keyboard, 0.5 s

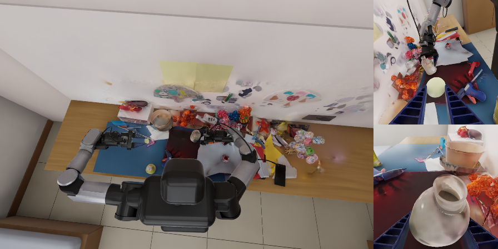R 53 1189 337, -94 32 10, 10 0 99, 74. L -268 968 244, 97 26 1, -7 29 -95, 31. Camera 1244, -1 94 34, 100 1 0

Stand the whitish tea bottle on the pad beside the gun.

R> d2 r16 s2 x7 L> a7 f11 s1 k1 e1 j5 x7
